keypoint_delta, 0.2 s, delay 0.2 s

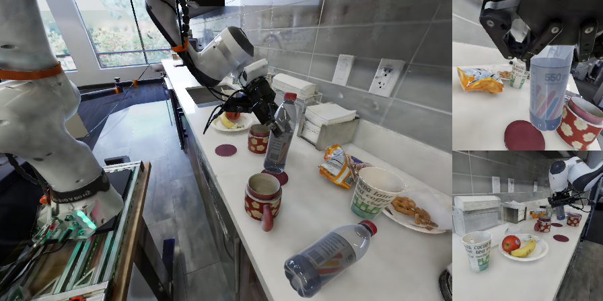R 156 249 452, 39 58 -71, -70 -31 -64, 64. Camera 412, -2 56 83, 100 4 0

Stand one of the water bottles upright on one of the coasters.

R496533484470490477510542543
